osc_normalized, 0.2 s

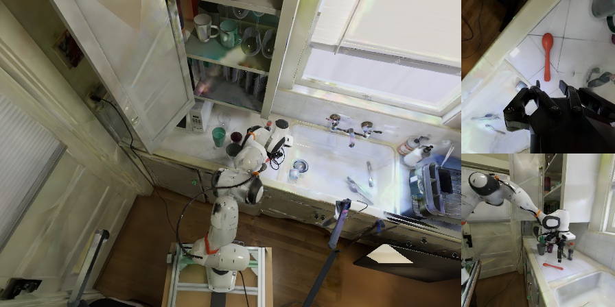R 615 -309 88, 0 -1 -100, 85 52 0, 56. Camera -95 -33 1493, 45 -1 -89, 0 -100 1

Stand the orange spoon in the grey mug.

[-0.001, -0.002, 0.001, -0.004, 0.001, -0.005, -0.25]
